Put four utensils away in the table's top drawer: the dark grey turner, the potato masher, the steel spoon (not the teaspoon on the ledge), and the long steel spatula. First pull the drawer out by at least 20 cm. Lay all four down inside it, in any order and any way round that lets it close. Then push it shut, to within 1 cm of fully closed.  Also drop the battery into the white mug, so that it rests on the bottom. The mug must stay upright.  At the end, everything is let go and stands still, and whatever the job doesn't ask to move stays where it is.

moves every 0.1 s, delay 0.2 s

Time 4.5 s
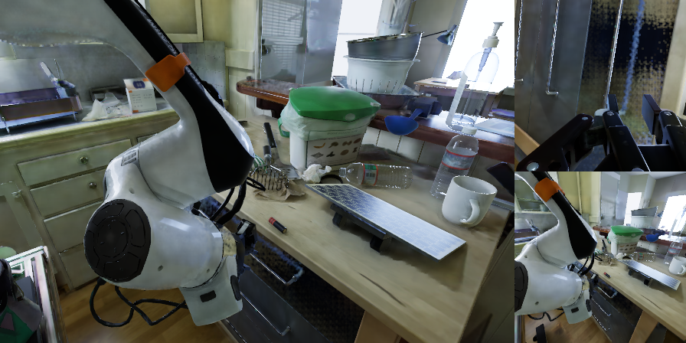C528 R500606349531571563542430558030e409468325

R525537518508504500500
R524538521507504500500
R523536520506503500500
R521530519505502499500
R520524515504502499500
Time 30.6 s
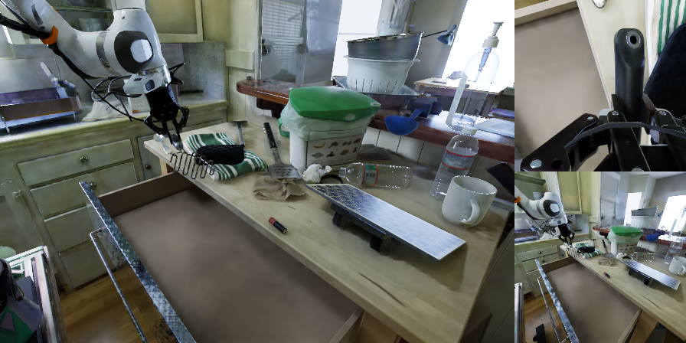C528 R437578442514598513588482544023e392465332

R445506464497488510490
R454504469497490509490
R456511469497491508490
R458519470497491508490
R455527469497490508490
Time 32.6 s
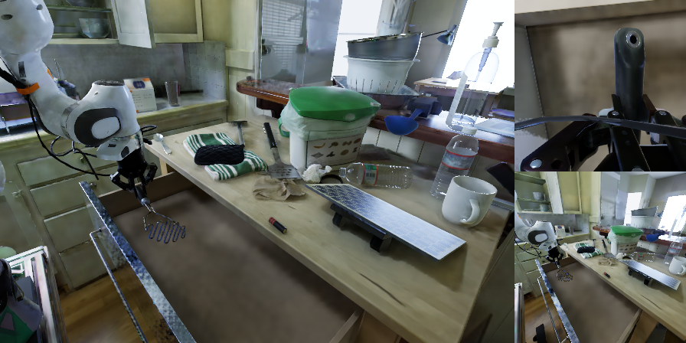C528 R410620427498599511580495560023e388469349

R500533496
R502527498
R502520499
R502516499
R501514498
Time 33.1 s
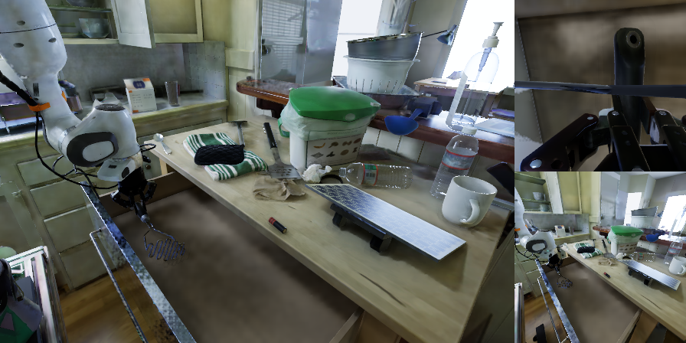C528 R408634425498599510579495561023e388475363

R500512498
R500512497
R500512497
R500512496
R500510496
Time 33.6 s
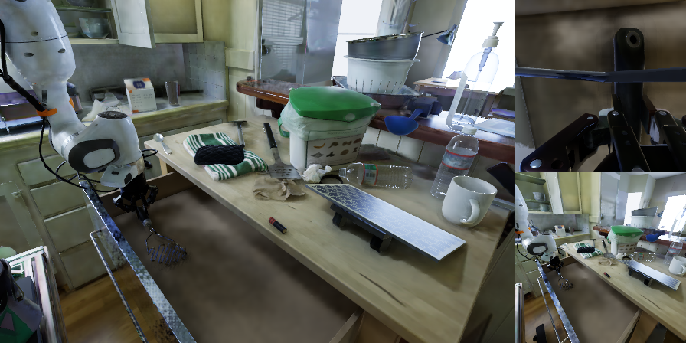C528 R409638426498599510579495561023e390478368

R500508496
R500505496
R500503495
R500502495
R500502495
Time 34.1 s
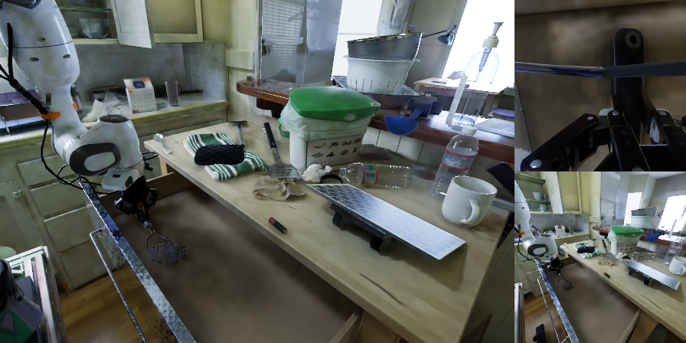C528 R409640426498599510579495561023e391480370

R500502496
R500502496
R500501497
R500501497
R500501497
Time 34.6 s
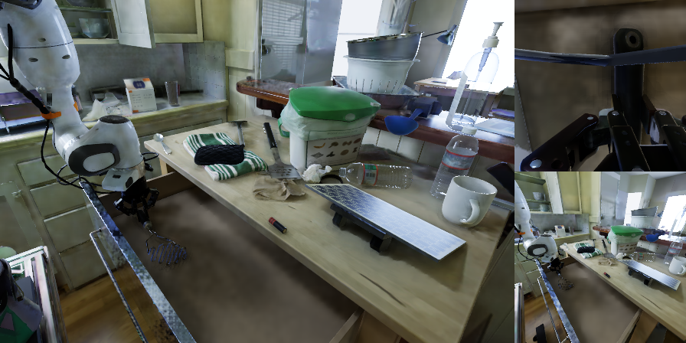C528 R409640425498599510579495561023e391480370

R500501497
R500501497
R500501497
R500501497
R500501497
R499501497
R500501497499500500518
R500501497499500500518
R499501497499500500518
R500499500500500500509
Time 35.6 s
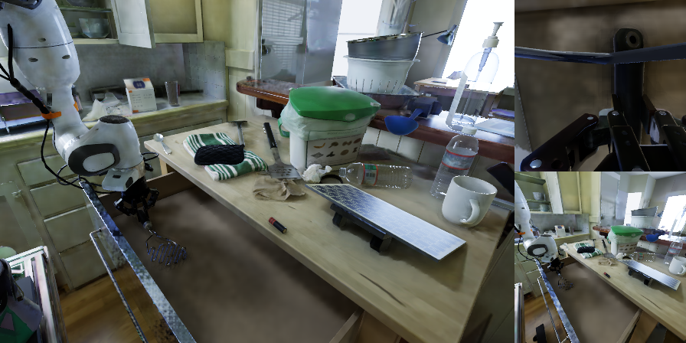C528 R409641425498599510579495562027e391480370

R501484505
R502470507
R500454509
R496440510
R491428511
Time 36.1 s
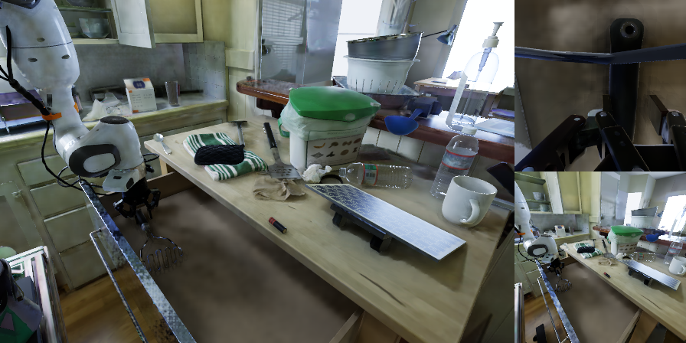C528 R411640424499600509578495562040e390479368

R488420509
R485416510500503503490
R483415510501504503490
R483415514501505503493
R484416518501505503500
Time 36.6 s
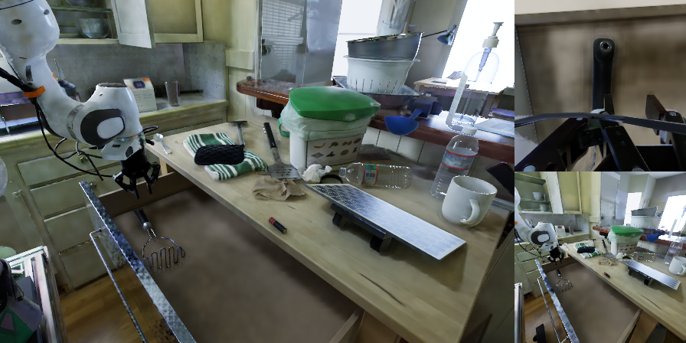C528 R411618430500600509578495563033e387470351

R488422530501506502500
R492429541501506501500
R496448548500506500500
R499465551499505500500
R501479552498505500500
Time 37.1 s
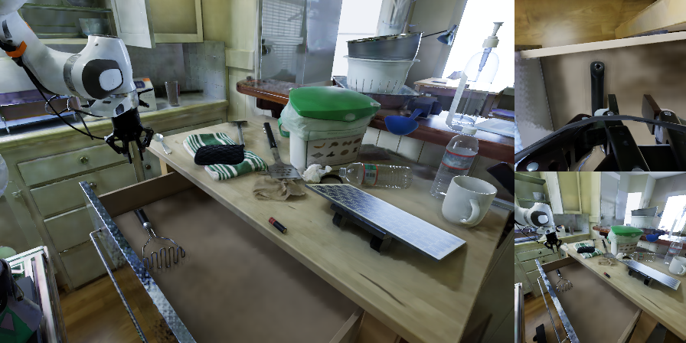C528 R407591440496599512581496559030e391465334

R500491540498504500500
R501498543498504500500
R501501546498504500500
R502501553498504501500
R501500544498502501500
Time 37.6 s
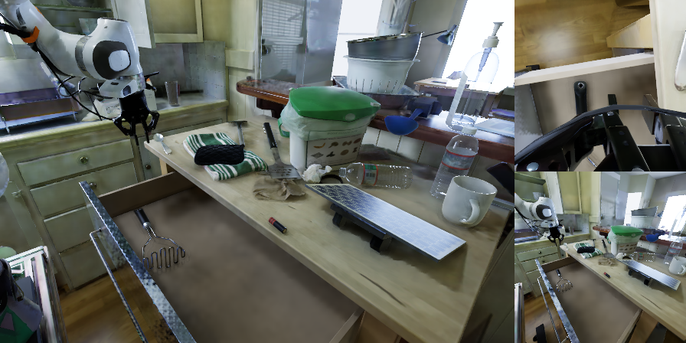C528 R408584454497599513583496555030e389466341

R501501546498502501500
R502501545
R502499545
R502499543499501501500
R501499533
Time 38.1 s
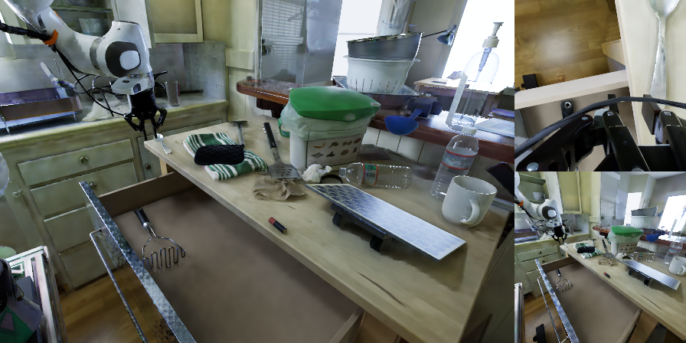C528 R410585467497599512585496553030e386470354

R500499528
R499499524
R499498522499501501500
R499497521
R498497519
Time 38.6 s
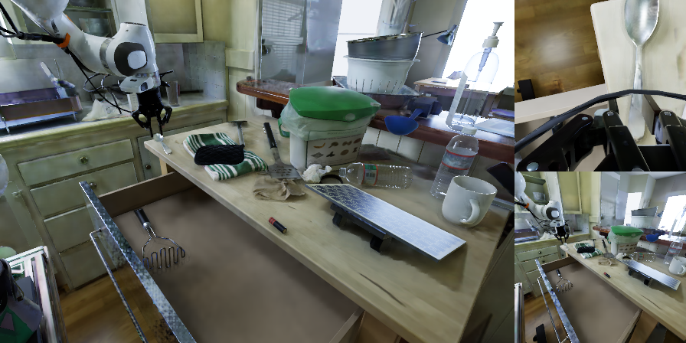C528 R411586477497599512585496552030e384474362

R497497518
R497497518
R497498517500501502500
R497498514
R496498511
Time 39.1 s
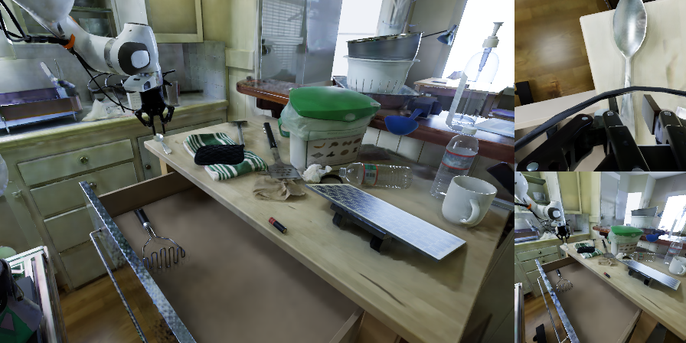C528 R412586481498599512586496552030e384477366

R496497509
R495496507
R496496506
R498498504
hold
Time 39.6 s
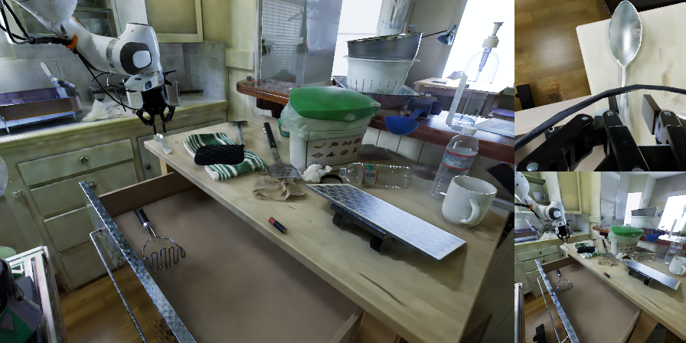C528 R411585484497599512586497551030e384478367

hold
hold
hold
hold
hold
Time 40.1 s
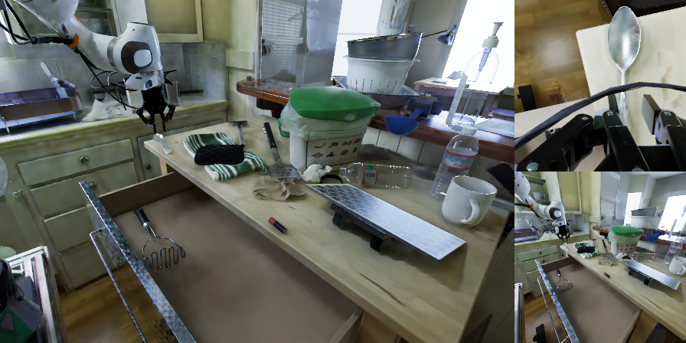C528 R411585485496599512586497551030e384479368

hold
R499510502500498500500
R499520506500497500500
R499527507500496500500
R500529509500497500500
R502528511
R503525512503499499500
R503521511503499498500
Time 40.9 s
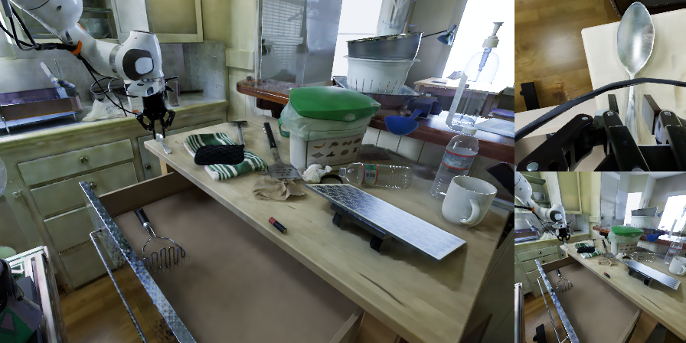C528 R410592484494599509585500553030e384481371

R503519509503499498500
R502512508503499498500
R502506507503499499500
R503505506503500499500
R503505506503500499500
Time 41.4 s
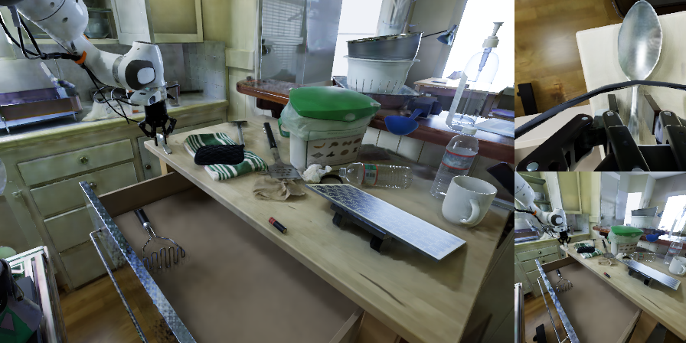C528 R410598486495599509584500554030e384484375

R503505506503500499470
R503505506503499498470
R502505504502499499474
R502505501501500499484
R502502499500500499491
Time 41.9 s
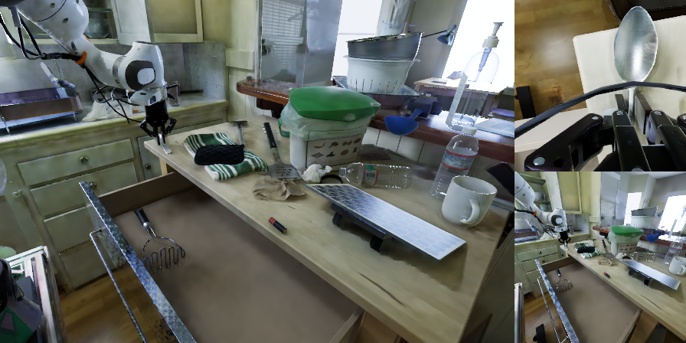C528 R410598487495599511584499554012e384484375

R502502499500500499491
R501490499500500499491
R501477499
R502464492
R502452483
R503450467
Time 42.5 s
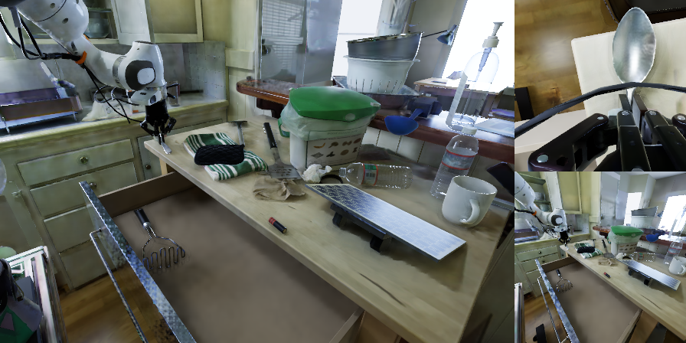C528 R410597488495599512584498554009e384483374

R503451453
R501464455
R498476461497501500491
R496486470497501500491
R496492476497501499491
